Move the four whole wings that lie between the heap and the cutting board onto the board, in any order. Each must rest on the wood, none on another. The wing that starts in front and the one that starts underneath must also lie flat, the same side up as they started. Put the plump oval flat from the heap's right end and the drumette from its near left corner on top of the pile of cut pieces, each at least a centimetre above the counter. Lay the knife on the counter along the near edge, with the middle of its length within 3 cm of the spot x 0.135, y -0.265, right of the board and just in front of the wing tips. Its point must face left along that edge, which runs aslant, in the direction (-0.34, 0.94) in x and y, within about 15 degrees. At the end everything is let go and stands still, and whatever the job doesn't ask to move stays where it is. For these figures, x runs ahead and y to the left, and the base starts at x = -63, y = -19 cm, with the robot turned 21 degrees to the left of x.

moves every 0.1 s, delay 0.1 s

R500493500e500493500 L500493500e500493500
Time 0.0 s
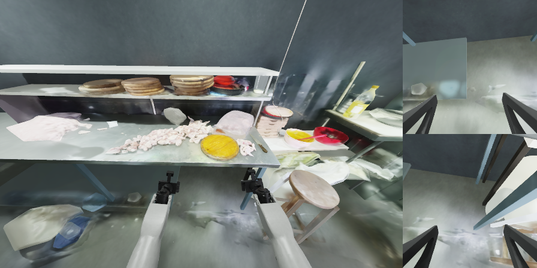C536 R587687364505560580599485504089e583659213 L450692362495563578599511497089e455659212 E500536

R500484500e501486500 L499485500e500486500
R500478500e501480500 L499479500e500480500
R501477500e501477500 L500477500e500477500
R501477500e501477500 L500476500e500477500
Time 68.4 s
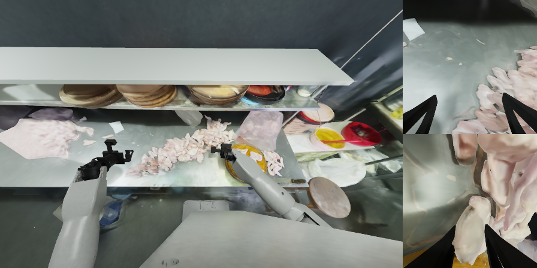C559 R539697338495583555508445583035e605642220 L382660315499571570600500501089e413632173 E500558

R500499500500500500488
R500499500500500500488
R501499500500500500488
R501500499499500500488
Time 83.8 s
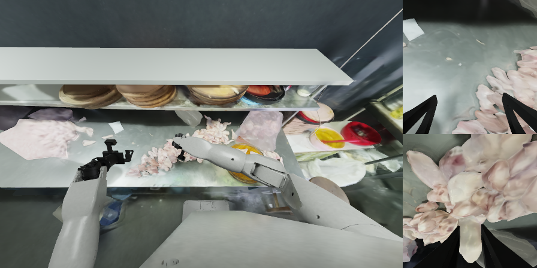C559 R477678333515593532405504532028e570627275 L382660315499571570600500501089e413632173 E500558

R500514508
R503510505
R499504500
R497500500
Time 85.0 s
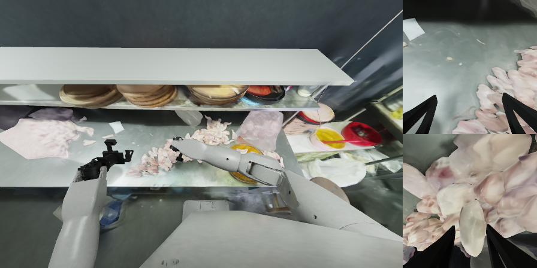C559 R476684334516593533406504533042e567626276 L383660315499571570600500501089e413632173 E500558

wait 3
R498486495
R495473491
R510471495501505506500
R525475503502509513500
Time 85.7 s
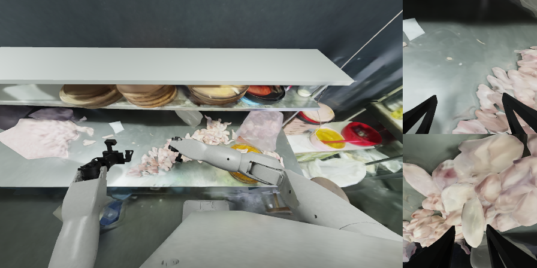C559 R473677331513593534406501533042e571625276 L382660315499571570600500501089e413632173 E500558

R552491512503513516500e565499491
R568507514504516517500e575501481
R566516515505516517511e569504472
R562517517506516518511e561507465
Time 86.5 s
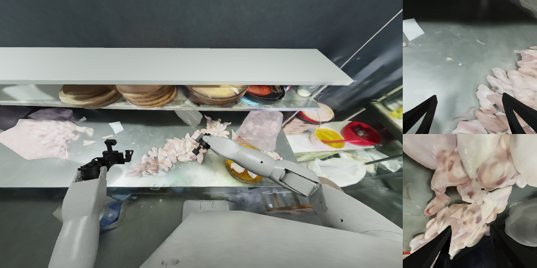C559 R502681344494590543423469556052e599627266 L383660315499571570600500501089e413632173 E500558

R496498497
hold
hold
hold
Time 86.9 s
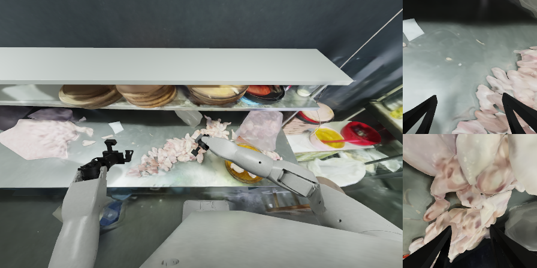C559 R500682343493590542423469555052e597628266 L382660315499571570600500501089e413632173 E500558

R499512502
R497524504
R497529506
R498526506
R497522508
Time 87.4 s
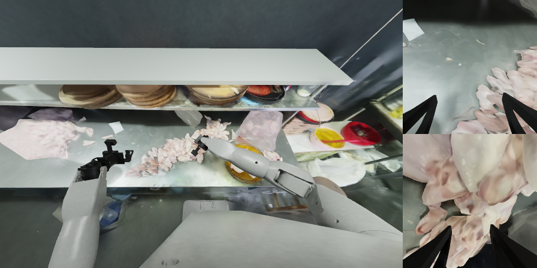C559 R500691346493590542423468555052e594629266 L382660315499571570600500501089e413632173 E500558

R498521509
R498517506
R498512504
R498508502
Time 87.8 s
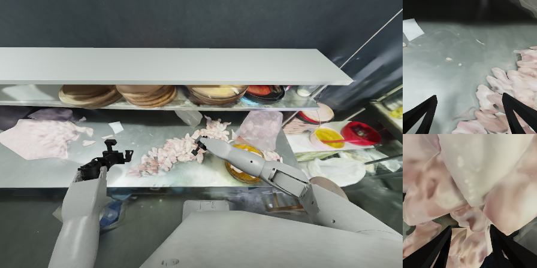C559 R499697349493590543423468556052e591630266 L382660315499571570600500501089e413632173 E500558

R497506501
R499505500
R500505500
R501505500
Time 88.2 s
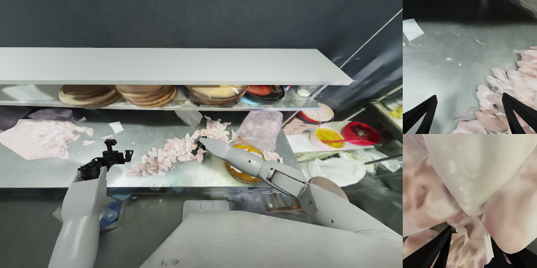C559 R498699350492590543423467555052e590630266 L382660315499571570600500501089e413632173 E500558

R501505500
R502504499500500500495
R502504499500500500495
R502503499500500500490
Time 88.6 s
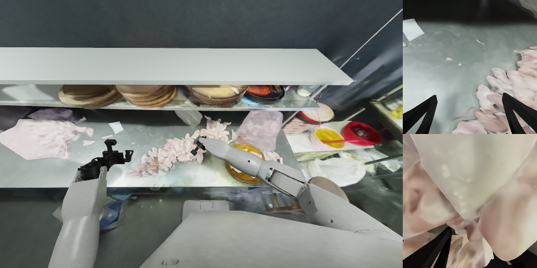C559 R498699351492590543423467555051e589630266 L382660315499571570600500501089e413632173 E500558

R502503498499500499490
R503503498499500499490
R503503498499500499490
R503503498499500499490
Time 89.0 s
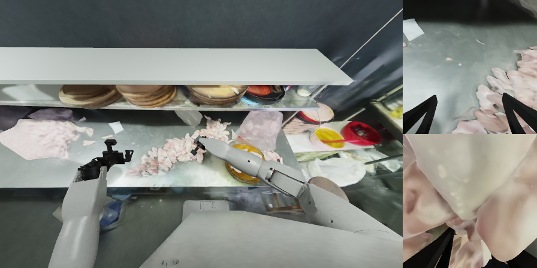C559 R497699351491590544423466554046e589630266 L382660315499571570600500501089e413632173 E500558

R503503498499501499495
R503503498499501499495
R503504498499501499495
R504503498499500499505
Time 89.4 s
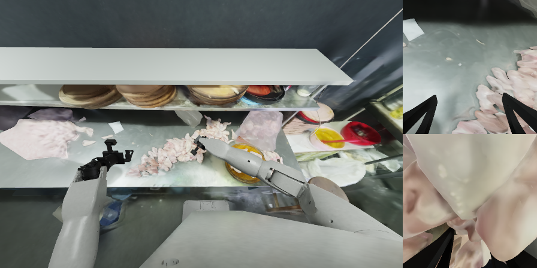C559 R497699351491590544423466554045e589630266 L382660315499571570600500501089e413632173 E500558

R504501497497500501500
R503498496496501502500
R503495494493501505500
R502493493491500507500
R502488494491500507505
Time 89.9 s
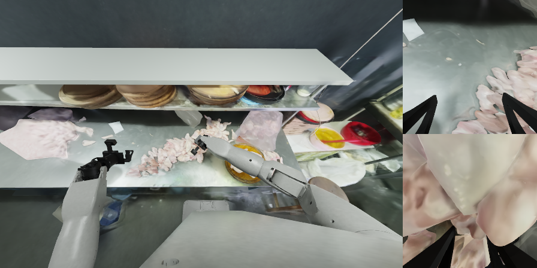C559 R498698349487592537425466557042e590630266 L382660315499571570600500501089e413632173 E500558

R501483496493500506500
R499472497495500504500
R498464498498499503505
R493454499
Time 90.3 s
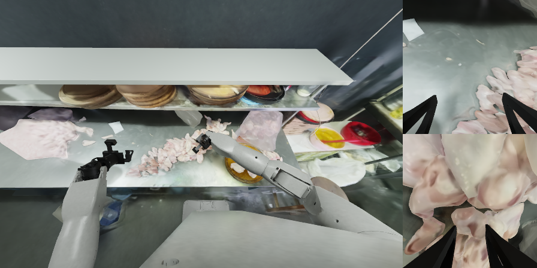C559 R499692347481594527428468561038e593629266 L382660315499571570600500501089e413632173 E500558

R489448500
R492462504501500500505
R495481505
R499495502
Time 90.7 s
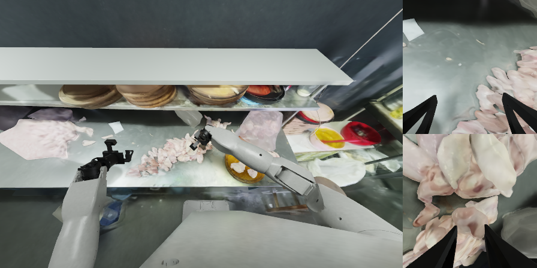C559 R495676348479594528428465560032e595627268 L382660315499571570600500501089e413632173 E500558

R501499499500501499490
R501500499500501500495
R500500500500500500490
R500500500500500500490
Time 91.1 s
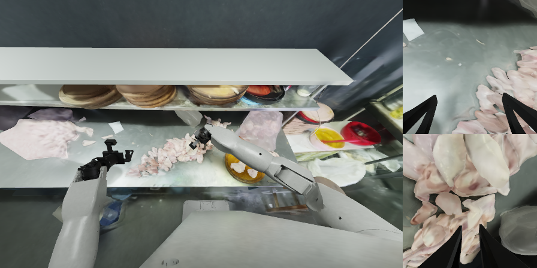C559 R495677347479594528428466560023e594627269 L382660315499571570600500501089e413632173 E500558

R500499501500500500490
R500498501500500500492
R500498501500500500494
R500498501501500500495
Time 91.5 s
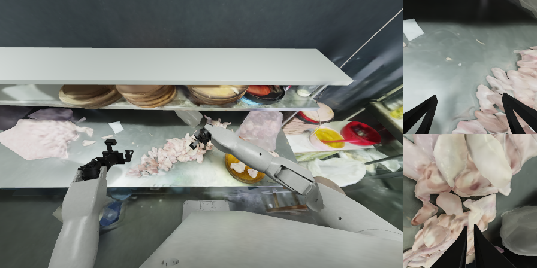C559 R495677347480594528428466561006e594627269 L382660315499571570600500501089e413632173 E500558

R500498501
R500498500
hold
hold
R501497499498496497540
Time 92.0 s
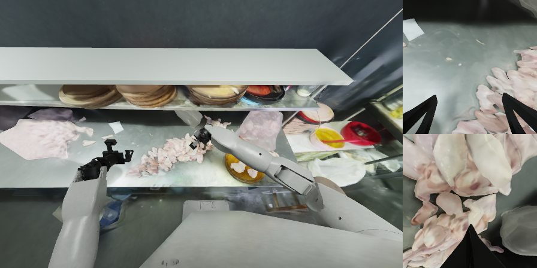C559 R496677347480594528428466561000e594627269 L382660315499571570600500501089e413632173 E500558

R502496497496492495540
R502494497494487492540
R503490501494486491527
R503489502495485489515
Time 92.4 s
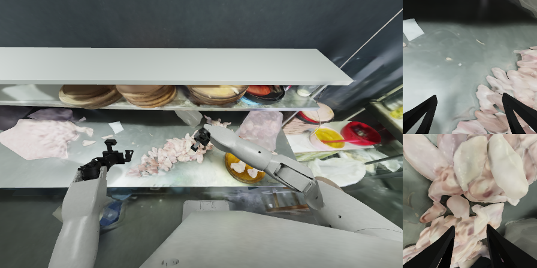C559 R497678344486598517416479550052e593624273 L382660315499571570600500501089e413632173 E500558

R501490501495484489506
R501496499496484489500
R501499500497486490500
R501502501498492494500
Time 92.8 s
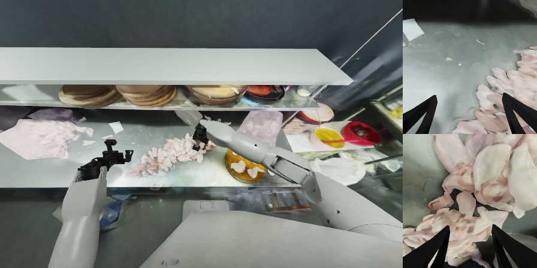C559 R498678343499600509405496531057e590620279 L382660315499571570600500501089e413632173 E500558

R500503503499497498500e500489510
R500505502e502490509
R502503505
R503502507501500499500
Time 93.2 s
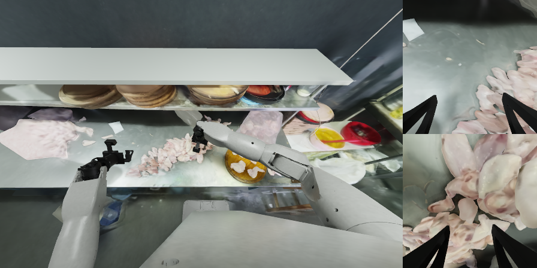C559 R497680342500600507404498527057e589618282 L382660315499571570600500501089e413632173 E500558

R502504504
R500501502
R499499501
R498498501
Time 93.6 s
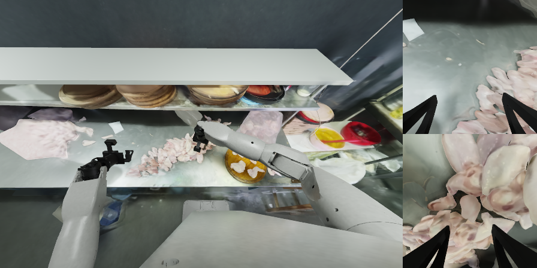C559 R499682343501600508404499528057e589618282 L382660315499571570600500501089e413632173 E500558

R498498501
R498498501
R499498501
R499498501e501495503
R500498500
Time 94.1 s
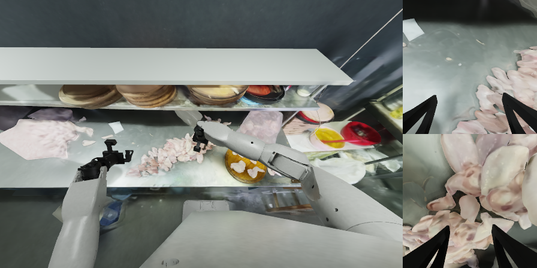C559 R498682343501600508404499527057e589618282 L382660315499571570600500501089e413632173 E500558

R501496502
R501497502
hold
hold
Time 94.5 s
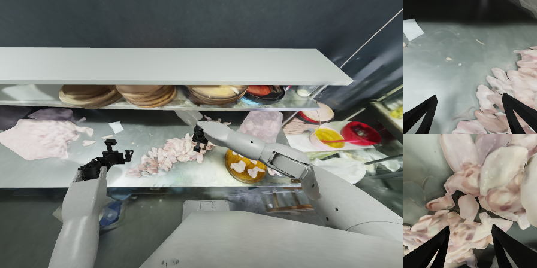C559 R498682344501600508404499527057e590617282 L382660315499571570600500501089e413632173 E500558

hold
R502501500502501503495
R503503499504502506495
R507507498504502507492
R508509496503501506495
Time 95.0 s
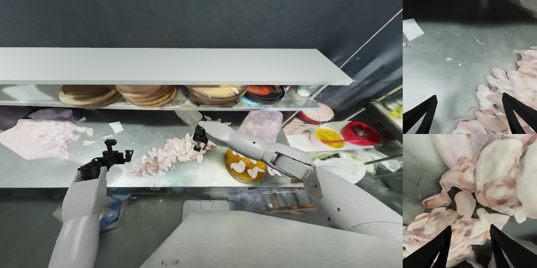C559 R499681345494599513405490529050e593617281 L382660315499571570600500501089e413632173 E500558

R507509495503501506500
R506508496504501507500
R506508496504502507500
R508508496504502505500
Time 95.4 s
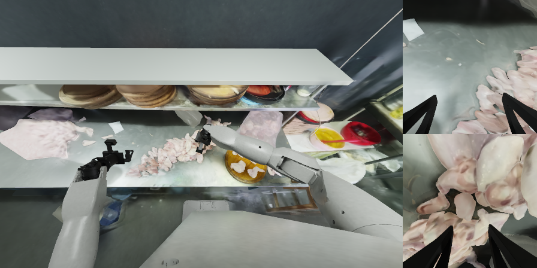C559 R500684345485597519407480530047e599619277 L382660315499571570600500501089e413632173 E500558

R507508496504501506500
R505507496504501507500
R507508495504501507500
R507508496504501505500
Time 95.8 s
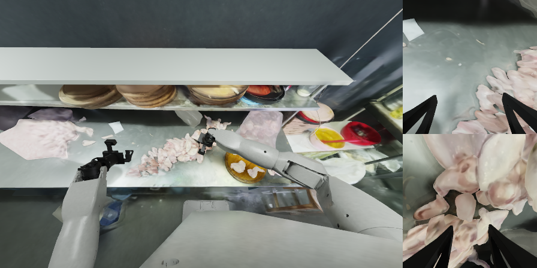C559 R502686345476593526410468529047e604620272 L382660315499571570600500501089e413632173 E500558

R504509496
R501508498
R497507500
R495507500
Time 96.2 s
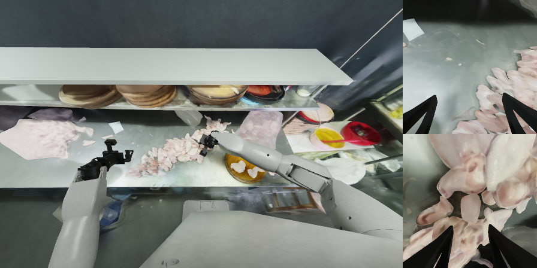C559 R503688345474592528411466529047e606621270 L382660315499571570600500501089e413632173 E500558

R497508500
R497509499
R497507498
R497507497
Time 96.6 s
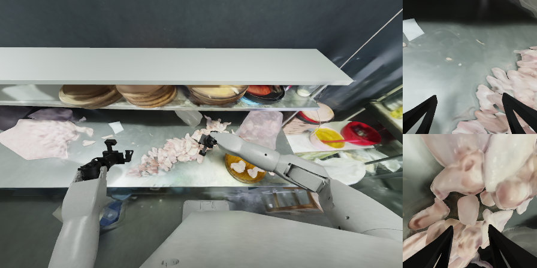C559 R502691346474592529411466530047e605622271 L382660315499571570600500501089e413632173 E500558

R497508498
R497509499
R497509498
R498511499
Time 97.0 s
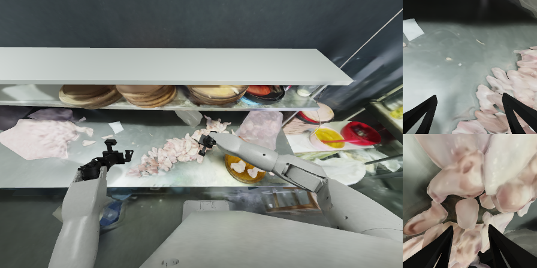C559 R501692347474592529411465529047e603622271 L382660315499571570600500501089e413632173 E500558

R499511499
R500508499
R500508498
R501510499
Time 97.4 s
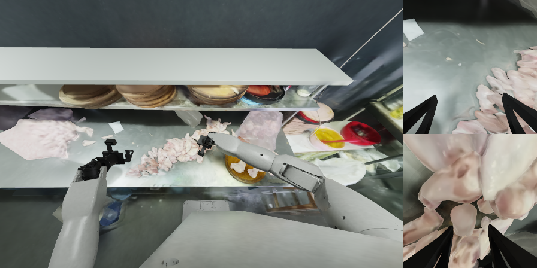C559 R499694347473592529411465529047e601623271 L382660315499571570600500501089e413632173 E500558

R501511499
R502511499
R503511498
R503511498
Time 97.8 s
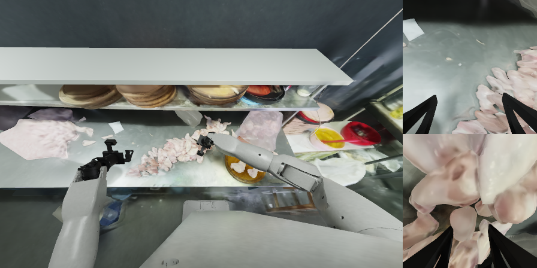C559 R498696348472592529411464529047e600623271 L382660315499571570600500501089e413632173 E500558

R504510498
R504510498
R505510497
R506510497
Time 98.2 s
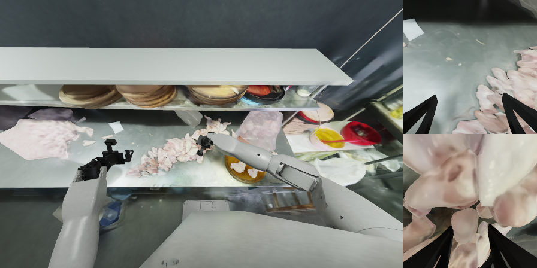C559 R497697348472592529411464529047e599624271 L382660315499571570600500501089e413632173 E500558

R506509496
R507508496
R507508496
R507508496
R506507497
R506507496
R506507496
R506507496499501498495
R506507496499501498495
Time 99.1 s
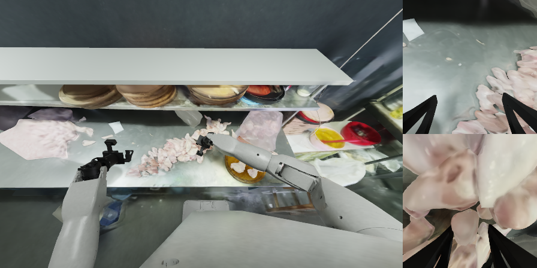C559 R497698349472591529411464528045e599624271 L382660315499571570600500501089e413632173 E500558

R506507496499500499490
R505505497499500499490
R505505497499500499490
R503502498499500499490
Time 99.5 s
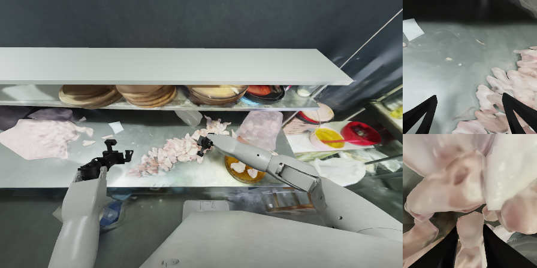C559 R498699348473592529411464529033e599624271 L382660315499571570600500501089e413632173 E500558

R502502498499500499490
R502501498499500499490
R502501498499500499490
R502501498499500499495
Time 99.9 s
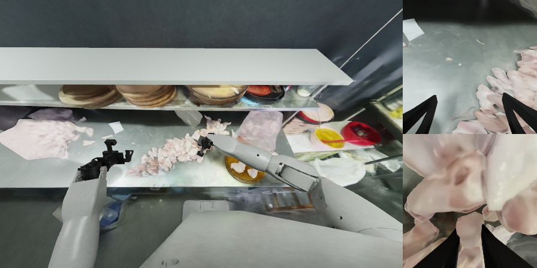C559 R498699348473592529411464529028e599624271 L382660315499571570600500501089e413632173 E500558

R502501498499500499495
R502501499500500499495
R502501499500500499505
R502501498
R502501498
R502501498
R502501498
R502501498
R502501499
R502501498
R502501499
R502499499
R502497498
R502495498
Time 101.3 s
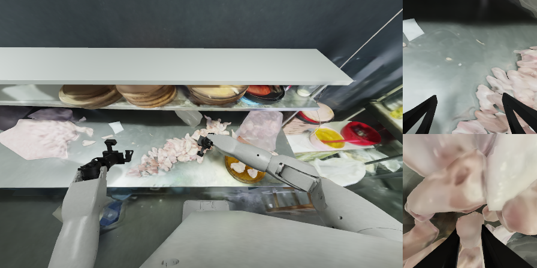C559 R499699348473592529411465529028e599624271 L382660315499571570600500501089e413632173 E500558

R502493498
R502489499
R502484500
R501479501
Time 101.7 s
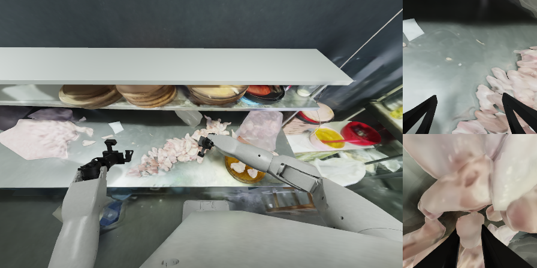C559 R501698346475593527410467529028e601624270 L382660315499571570600500501089e413632173 E500558

R499475503
R497479505
R495484506502500503500
R493488506502500503500
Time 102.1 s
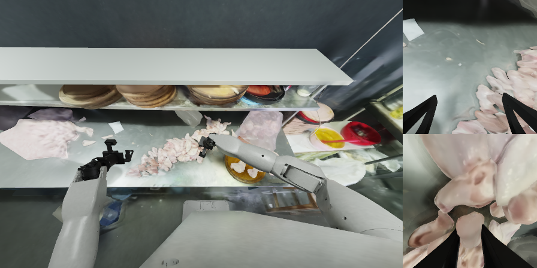C559 R502696344476593526410468530028e603623270 L382660315499571570600500501089e413632173 E500558

R494489506
R494489507
R494488507
R495490506
R496493503
R497496501
